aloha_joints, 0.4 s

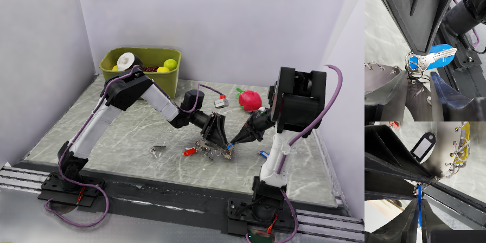R joints -8 89 52 -56 -43 13, 217 -212 102, 5 68 -74, -34 -68 -65, 3. L joints -48 136 80 42 70 -24, 210 -180 84, -49 -87 -7, -72 35 60, 23. Camera -452 -143 705, 77 14 -62, 17 -98 0
[-0.846, 2.381, 1.401, 0.735, 1.226, -0.416, 0.26, -0.135, 1.546, 0.911, -0.979, -0.752, 0.226, 0.04]

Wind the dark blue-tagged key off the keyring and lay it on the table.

[-0.838, 2.392, 1.397, 0.747, 1.193, -0.414, 0.14, -0.133, 1.550, 0.917, -0.992, -0.750, 0.224, 0.00]
